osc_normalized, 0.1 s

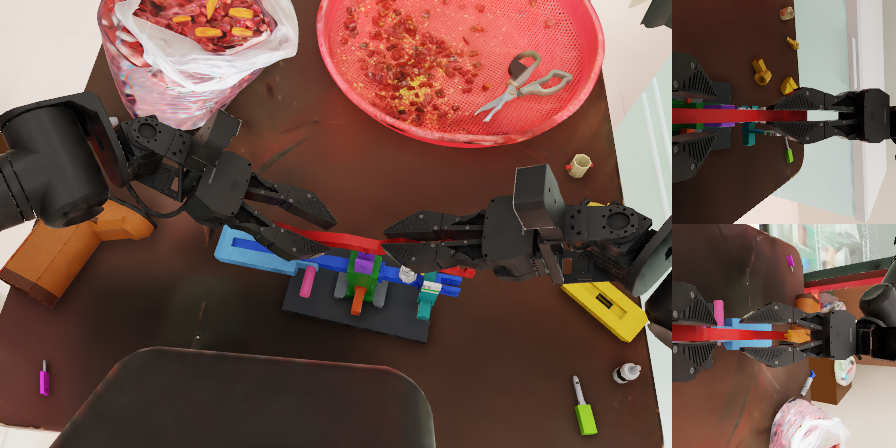R 373 -94 184, 12 86 -50, 99 -14 0, 14. L 387 2 160, -11 -86 -50, -99 13 -1, 33. Camera 73 -45 819, 45 4 -89, 9 -100 0

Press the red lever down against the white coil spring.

[0.000, 0.000, 0.000, 0.000, 0.000, 0.000, 1.00, 0.000, -0.014, -0.008, 0.000, 0.000, 0.000, 0.37]
